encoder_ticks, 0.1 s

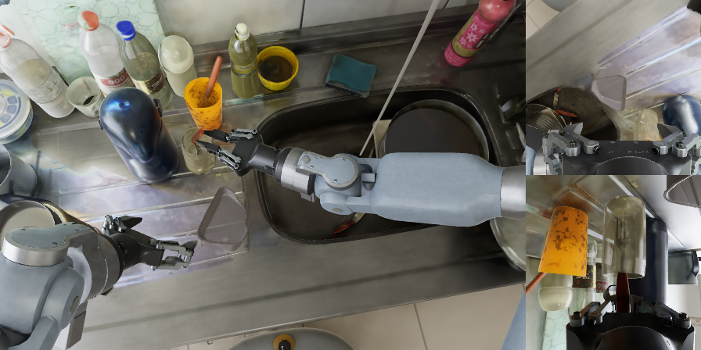R joints -133 -58 81 105 -81 -18 -8, 566 115 304, 54 81 -24, -83 56 0, 19. L joints 49 58 -31 -126 42 -41 -17, 369 180 394, 35 -34 -87, 52 84 -12, 103. Camera 195 53 1112, 32 -5 -95, -16 -99 0
536,1392,2972,3241,1121,1838,1954,19,2607,2710,1697,617,2530,1578,1850,103

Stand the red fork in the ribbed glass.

528,1389,2968,3237,1115,1832,1953,0,2607,2710,1697,617,2530,1578,1850,103
